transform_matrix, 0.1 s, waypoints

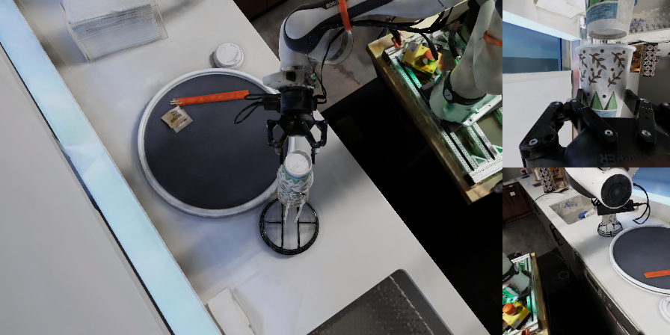R 594 38 314, 46 87 -18, -88 47 0, 65. Camera 864 336 1495, -14 -27 -95, -89 46 0
matrix: -0.082 -0.884 0.460 0.594 -0.155 0.467 0.870 0.038 -0.984 0.000 -0.175 0.314; gripper: 0.065

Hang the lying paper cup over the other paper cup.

matrix: -0.083 -0.884 0.460 0.591 -0.151 0.467 0.871 0.040 -0.985 0.002 -0.172 0.243; gripper: 0.064
